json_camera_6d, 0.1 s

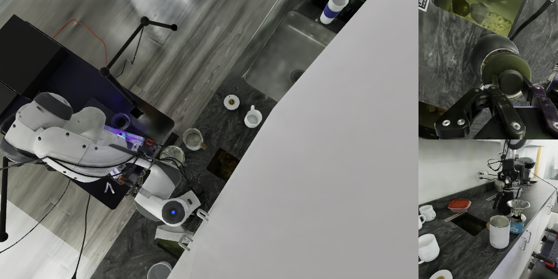R -128 305 1097, -6 26 96, -98 -19 -1, 38. Camera 1327, -1 -16 -99
{"arm": {"position": [-0.128, 0.305, 1.097], "rotation": [-0.177, 0.948, -0.264, -0.982, -0.187, -0.014], "gripper": 0.038}}

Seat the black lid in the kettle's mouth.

{"arm": {"position": [-0.124, 0.310, 1.113], "rotation": [-0.188, 0.942, -0.278, -0.981, -0.195, 0.002], "gripper": 0.000}}
